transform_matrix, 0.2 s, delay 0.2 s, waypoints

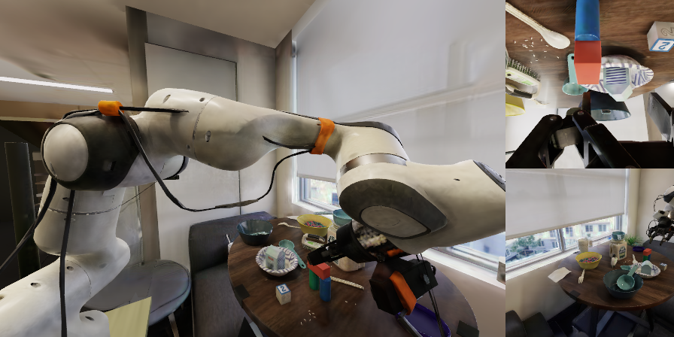R 550 -167 136, 3 73 -68, -100 3 -1, 58. Camera 216 -457 403, 43 90 -7, 90 -44 -2
matrix: -0.010 -1.000 0.028 0.550 -0.680 0.027 0.733 -0.167 -0.733 -0.012 -0.680 0.136; gripper: 0.058

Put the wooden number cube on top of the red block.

matrix: -0.067 -0.997 0.048 0.495 -0.795 0.083 0.601 -0.145 -0.603 0.002 -0.798 0.105
